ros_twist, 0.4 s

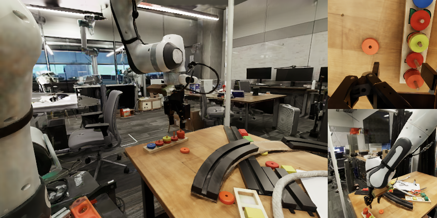R 515 167 98, 2 -2 -100, 8 100 -1, 62. Camera 61 -295 305, 63 75 -21, 76 -65 -3

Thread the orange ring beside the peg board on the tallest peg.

twist: {linear: {x: 0.004, y: -0.071, z: -0.094}, angular: {x: -0.01, y: 0.00, z: 0.00}}
gripper: {position: 0.062}
